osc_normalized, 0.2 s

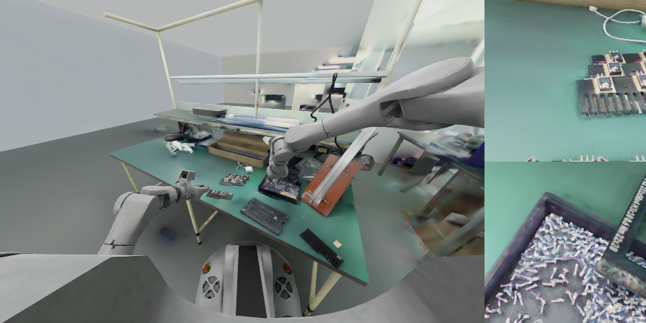R 402 -164 87, 51 -12 -85, -2 -99 13, 33. L 346 234 82, 81 -23 -54, -27 -96 0, 33. Base. Camera -239 24 582, 87 0 -50, 0 -100 0

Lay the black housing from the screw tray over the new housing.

[0.111, -0.083, -0.022, 0.020, -0.077, -0.159, 0.43, -0.001, -0.002, 0.000, 0.000, 0.000, 0.000, 0.43, 0.000, 0.000, 0.000]
